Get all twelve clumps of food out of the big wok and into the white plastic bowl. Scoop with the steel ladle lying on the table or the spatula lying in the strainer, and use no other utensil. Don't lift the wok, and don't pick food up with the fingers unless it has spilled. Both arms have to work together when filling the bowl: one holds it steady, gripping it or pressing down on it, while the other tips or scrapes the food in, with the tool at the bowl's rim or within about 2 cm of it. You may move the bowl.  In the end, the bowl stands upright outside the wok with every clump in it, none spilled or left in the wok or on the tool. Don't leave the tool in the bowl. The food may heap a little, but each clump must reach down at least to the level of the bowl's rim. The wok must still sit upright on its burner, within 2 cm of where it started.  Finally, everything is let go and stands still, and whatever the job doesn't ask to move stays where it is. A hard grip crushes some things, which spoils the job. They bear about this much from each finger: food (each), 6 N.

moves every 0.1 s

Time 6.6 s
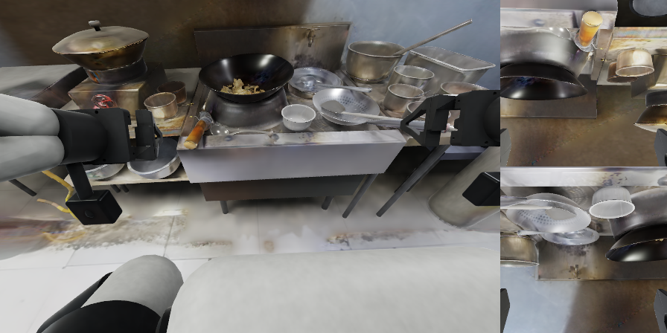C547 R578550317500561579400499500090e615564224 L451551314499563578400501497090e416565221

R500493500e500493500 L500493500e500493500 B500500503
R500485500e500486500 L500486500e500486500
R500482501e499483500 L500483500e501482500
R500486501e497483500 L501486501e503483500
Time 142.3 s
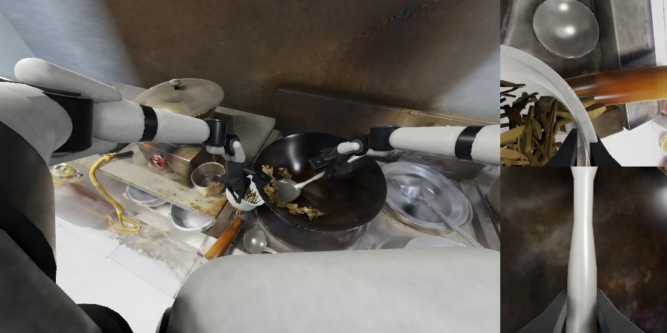C547 R563638363476597508462483591016e602541289 L488630330503590457446465423007e441528295

R504499496497500498490 L501498495500497500495
R503498497498500498490 L502498497
R504498497 L502498498
R504498498 L502499496500498500495
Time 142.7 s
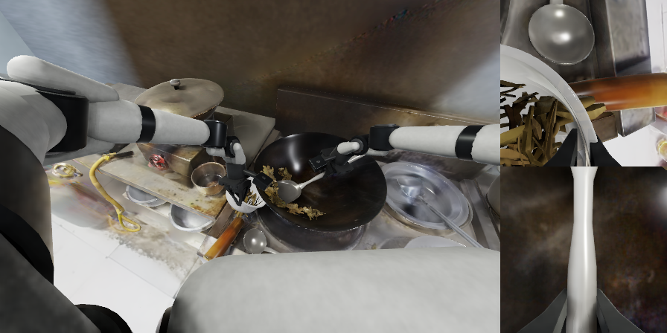C547 R564638363477597507462484591016e602540289 L489630328504590457448465422007e441527294

R501499498 L502499495499497500495e495502498
R501499498 L502499496e495502498
hold
hold
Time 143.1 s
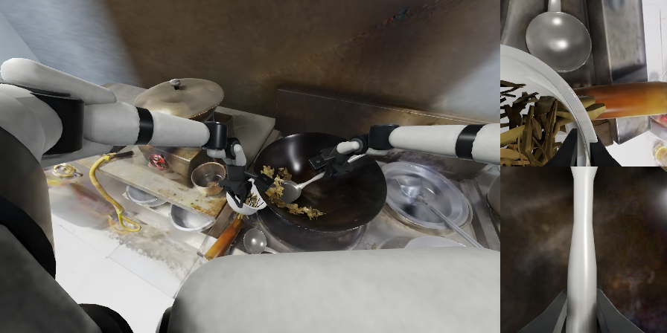C547 R564637363477597506462485591016e602540289 L489630326506590456449465421007e439528294

hold
L499499502
hold
hold
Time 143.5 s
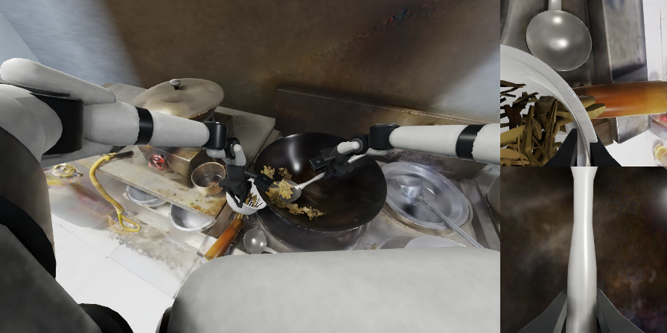C547 R564638363477597506462485591016e602540289 L489630326505590456450465421007e439528294

hold
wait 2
R500500497498501500490
R500500494496503499490
R498500491495504499490
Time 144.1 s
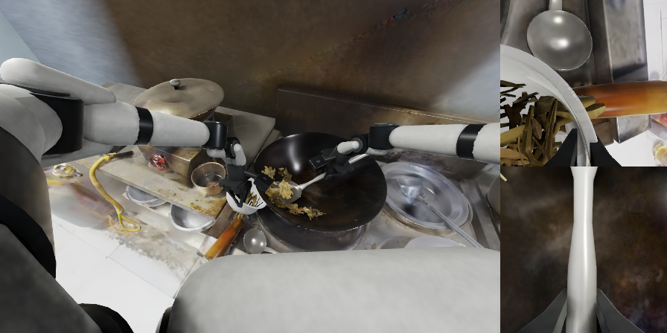C547 R564637361479598504465489593016e602540289 L489629326505590456450465421007e439528294

R496499490495504500490
R496500490495504501490
R496501492496503501490
R495501493497502501490
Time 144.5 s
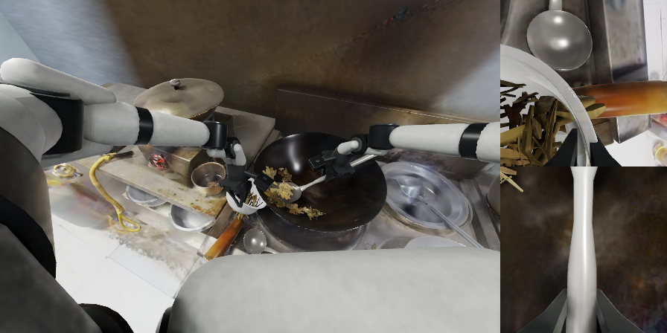C547 R564637358479598499470494595016e603539288 L489629326505590456450465421007e439528294

R494500493497502502490
R494500494497501503490
R494500496498500503490
R494502497
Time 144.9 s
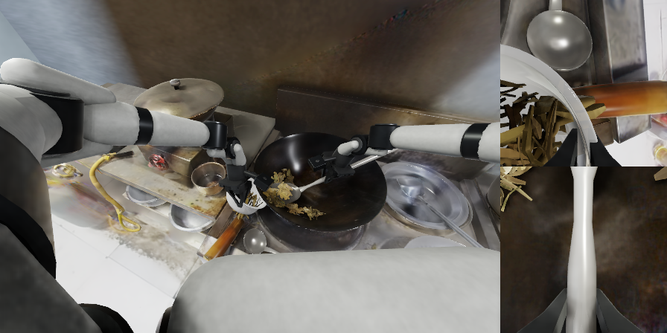C547 R564637357477597497472496596016e603539288 L489629326505590456450465421007e439528294

R495502498
R496501498
R496501499
R496501498
R496500499
R497500500
R498500500
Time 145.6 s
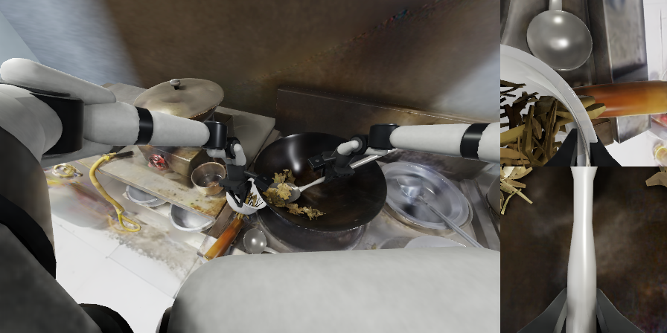C547 R563637357477597497472496596016e603539288 L489629326505590456450465421007e439528293

R498500499
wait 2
R497500499501500501490 L502499495499499499495
R494499500501500502490 L504499491498498499495
R488497500502499504490 L506499488498498499495
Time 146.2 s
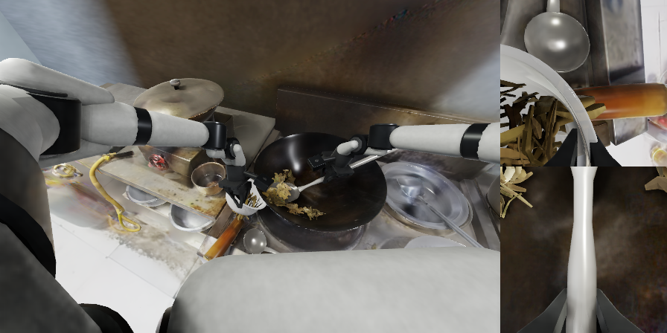C547 R562637356475597497472496596016e603539288 L490629325506589455451464421007e439527293

R484495501503499506490 L507500487498498499495
R482493500503500507490 L504500491
R483493499502500506490 L501500496
R485491499502500505490 L500500498
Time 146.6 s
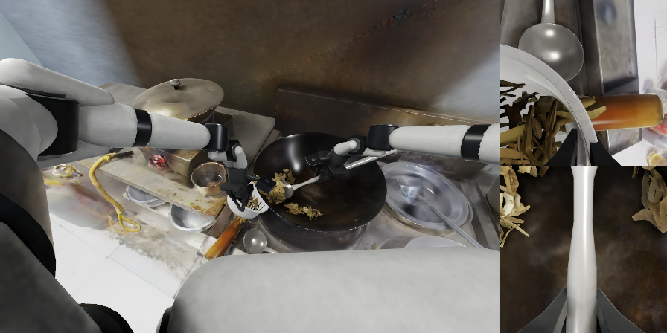C547 R556635356468595498472492596016e604539287 L491629323507589454452463421006e439527293

R486490500503500504490 L501501497
R488488502504499503490 L502501497
R490487503504498501490 L501500498
R490489505503497502490
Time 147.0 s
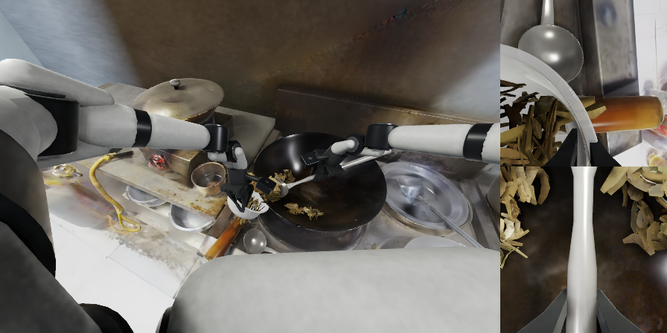C547 R551632355464593499470489595016e604538287 L491629322508588454452463421006e438527293

R489490509504495502490
R490496508504496504490
R490501506505497505490e502511499
R498508505504500505490e503514498
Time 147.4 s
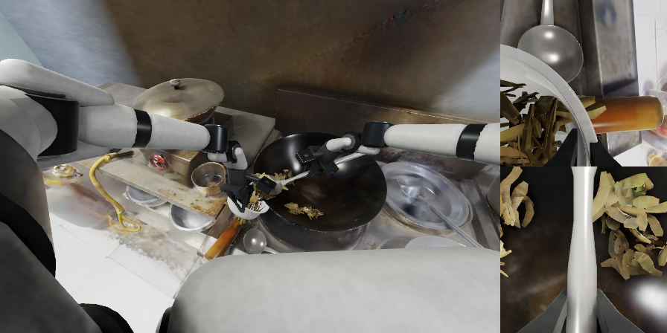C547 R545630357457590501465482592016e604541287 L491629322508588454452463421006e438527293

R502515501501501506490
R505512501499501507490
R509507505499501507490
R506505501498500509490
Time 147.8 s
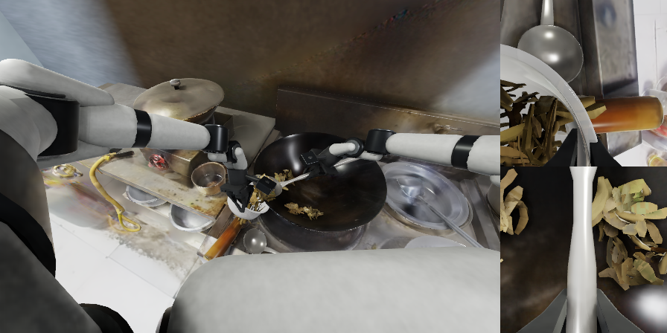C547 R545633358447585500466479592016e604546287 L491629322508588454452463421006e438527293

R504504499496499510490
R504504498495499510490
R504504498496499510490
R503505498496499510490
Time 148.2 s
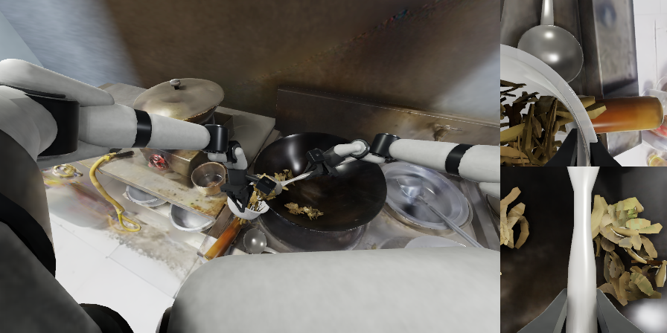C547 R545632358435575494467478592016e603551288 L491629322508588454452463421006e438527293

R503505498496499508490
R503502498497500503490
R502499495498501499490
R502488494500501491490
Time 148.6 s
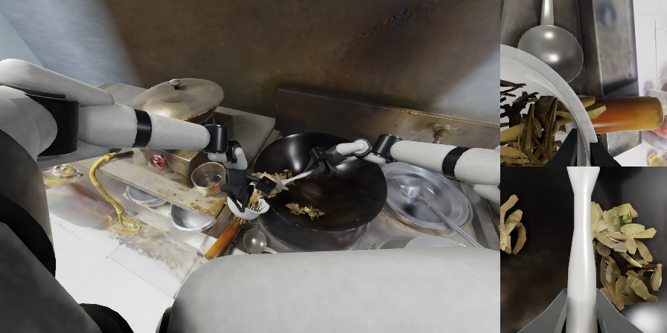C547 R544632357433574491466480592016e603552288 L491629322508588454452463421006e438527293

R503476496503502485490
R502464504506502481490e512462490
R503459510506501479490e507464493
R499462507505500479490
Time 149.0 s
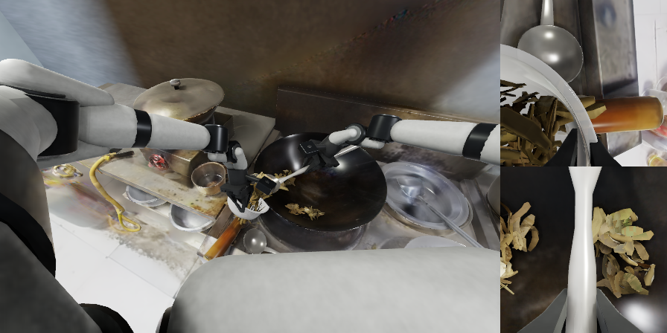C547 R542621355452588495462485591016e605540286 L491629322508588454452463421006e438527293

R496465504504499479490
R492464505506498480490
R490462507507498480490
R484462505508497480490
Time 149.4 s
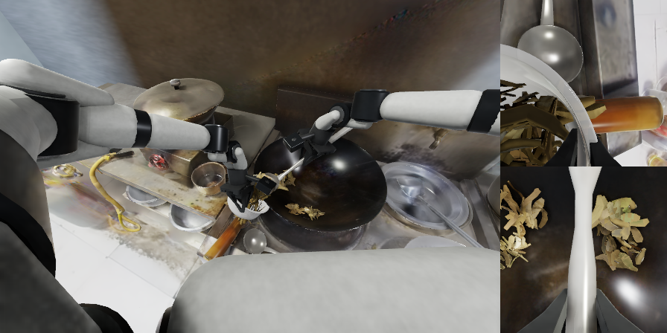C547 R538609354479598499456491590016e602529288 L491629322508588454452463421006e438527293

R482464503508497480490
R480465501509499480490e481482512
R479467499509500480490e478483514
R479471497508499482490
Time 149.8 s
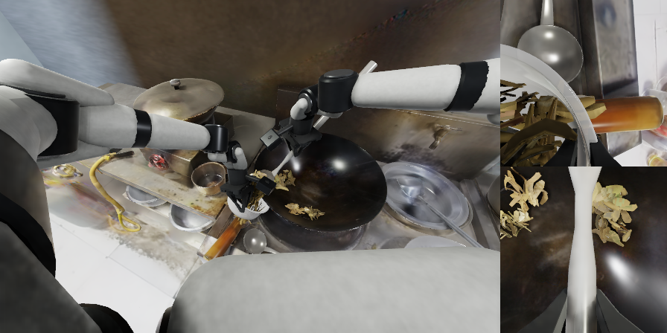C547 R530598352506599508453495588016e594522293 L491630322508588454452463421006e438527293

R482474498507499485490
R486477501507500488490
R490480502507500490490
R493482503506500491490
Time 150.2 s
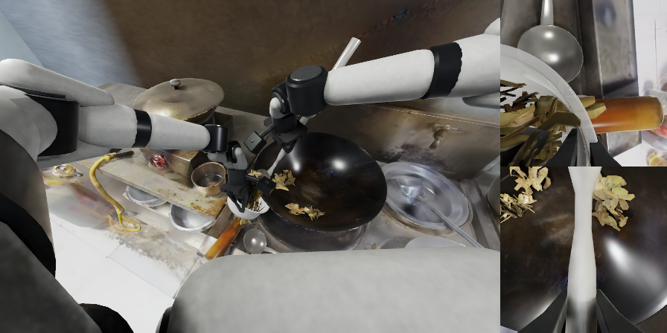C547 R524592350521597515450498587016e584516297 L491630322508588454452463421006e438527293

R496484504505501492490
R497486504504501493490
R499487505504502494490e484482499
R500489505504502495490e485481498
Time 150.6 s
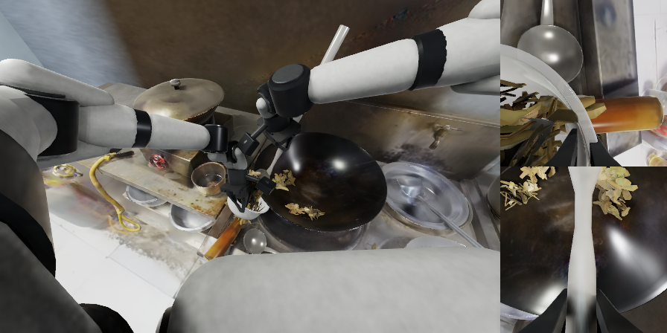C547 R522590349529594517450500586016e579512298 L491630322508588454452463421006e438527293

R499488506505501496490
R498488507506501497490
R499488507505501496490
R502490506504501497490e490488497
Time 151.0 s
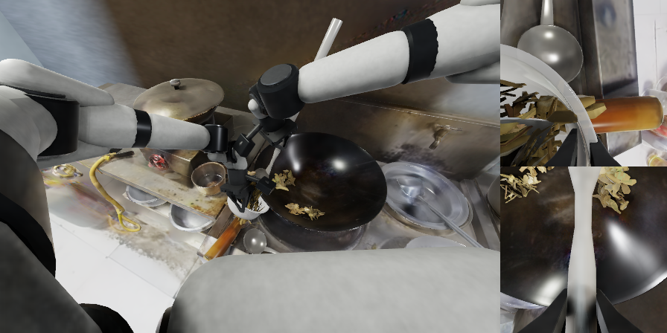C547 R520587348534592519449501586016e574509298 L491630322508588454452463421006e438527293

R503492507504502499490e494490497
R503493508504502500490
R504494508503502500490
R504494508503501500490
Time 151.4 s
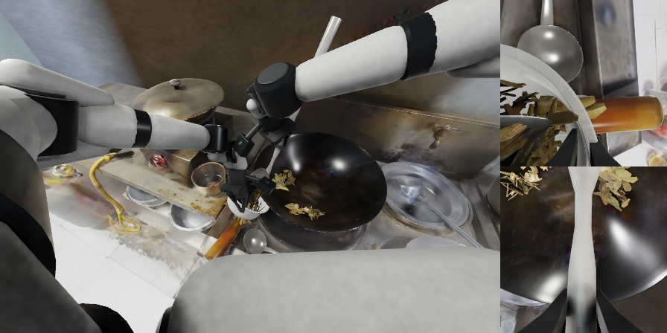C547 R520587348535592519450501586016e572507297 L491630322508588454452463421006e438527293

R504494508503501500490
R502496506
R502497503
R501498502
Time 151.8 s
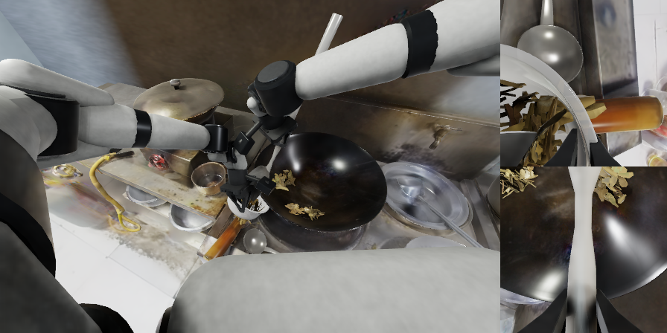C547 R520586349535591521450499587015e572507297 L491630322508588454452463421006e438527293

R500498501
hold
hold
R509499503500500502490
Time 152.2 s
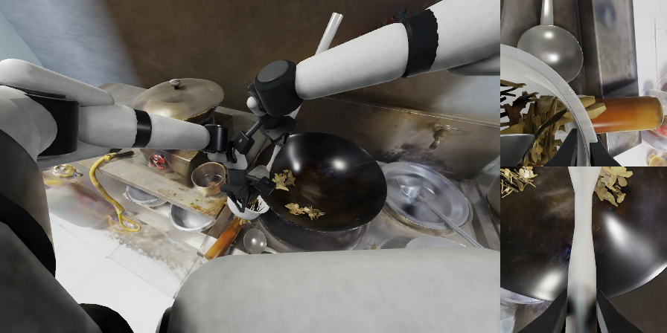C547 R520586349535591521450499587015e572507297 L491630322508588454452463421006e438527293

R517499505499500505490
R528500506498500508490
R534503505497499509490
R536505504496500509490
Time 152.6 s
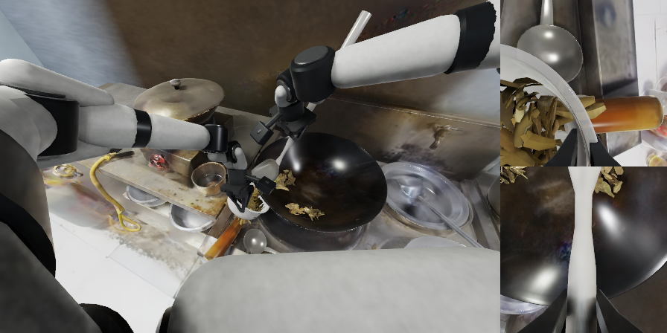C547 R531585354525595521450494586015e584507292 L491630322508588454452463421006e438527293

R536508504498503508490
R534512503499504508490
R533517500499503508490
R520511499499502505490
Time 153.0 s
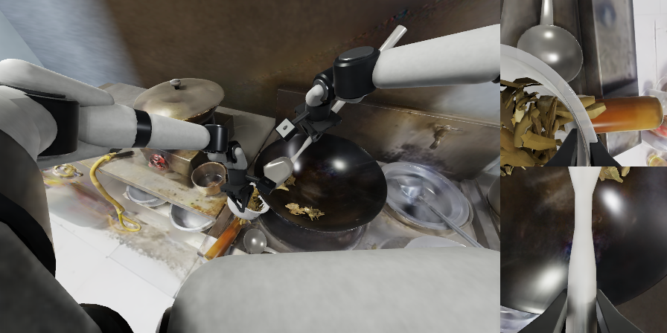C547 R545589357517597520455490589015e595510285 L491630322508588454452463421006e438527293

R519513498500504503490 L500499504
R521518498501505504490 L499499507501501500495
R529522497501507505490 L497500510502502501495
R522518495499505503490 L499499507
